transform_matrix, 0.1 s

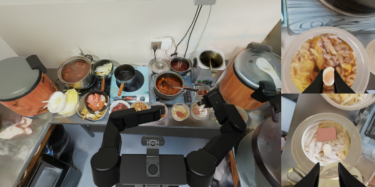R 497 -419 140, 0 17 -98, 92 38 6, 28. L 476 -78 97, 41 -16 -90, -6 -99 15, 15. Camera -86 38 1331, 50 2 -87, 2 -100 -1
right matrix: -0.381 0.924 -0.004 0.497 0.910 0.376 0.174 -0.419 0.163 0.062 -0.985 0.140; gripper: 0.028
left matrix: 0.911 -0.058 0.408 0.476 0.008 -0.987 -0.158 -0.078 0.412 0.147 -0.899 0.097; gripper: 0.015

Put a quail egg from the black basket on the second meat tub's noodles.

right matrix: -0.382 0.924 -0.005 0.497 0.910 0.377 0.174 -0.419 0.163 0.062 -0.985 0.140
left matrix: 0.917 -0.038 0.396 0.473 0.018 -0.991 -0.135 -0.075 0.398 0.130 -0.908 0.080; gripper: 0.013
